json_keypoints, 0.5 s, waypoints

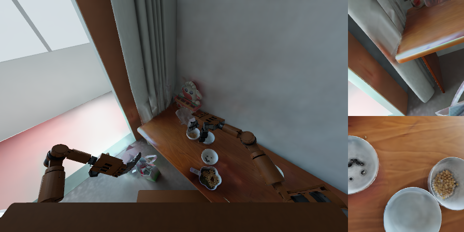R 544 -183 174, -51 4 -86, -82 26 51, 104, tips -131 -35 144, -211 -152 118, -190 -185 114, -162 -210 102. L 447 395 112, 91 31 -26, 32 -95 -1, 121, tips -131 38 143, -217 178 106, -192 209 105, -162 233 93. Base. Camera 89 1 880, 68 0 -73, 0 -100 0
{"right": {"points": [606.2, -187.3, 276.7, 595.5, -198.7, 142.5, 493.3, -166.9, 205.4], "thumb": [-130.8, -34.9, 144.3], "index": [-211.2, -152.2, 118.2], "middle": [-190.0, -185.0, 114.4], "ring": [-162.2, -210.3, 102.3]}, "left": {"points": [337.1, 357.3, 142.5, 469.4, 327.9, 111.0, 424.3, 461.5, 112.3], "thumb": [-131.3, 38.4, 142.8], "index": [-216.5, 177.9, 106.4], "middle": [-191.5, 208.9, 104.6], "ring": [-162.0, 233.3, 92.5]}, "base": [0.0, 0.0, 0.000]}

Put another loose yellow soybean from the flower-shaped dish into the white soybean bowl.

{"right": {"points": [586.0, -200.0, 285.5, 578.4, -213.2, 151.6, 475.8, -180.1, 210.5], "index": [-209.1, -150.9, 119.6], "middle": [-187.9, -183.6, 115.8], "ring": [-160.8, -209.3, 103.3]}, "left": {"points": [337.3, 357.3, 142.5, 469.7, 327.9, 111.1, 424.5, 461.5, 112.3], "index": [-215.8, 177.4, 107.1], "middle": [-190.7, 208.3, 105.5]}}
